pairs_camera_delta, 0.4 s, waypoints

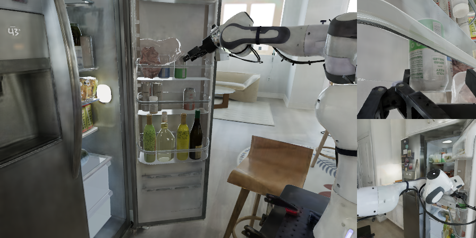R 48 -301 1172, -74 39 55, -49 24 -83, 76. Camera 1242, 3 -95 -30

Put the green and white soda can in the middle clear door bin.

position x=-38 y=+7 z=+40 rotation rx=+0.2 ry=-1.2 rz=-0.9 grip=+1
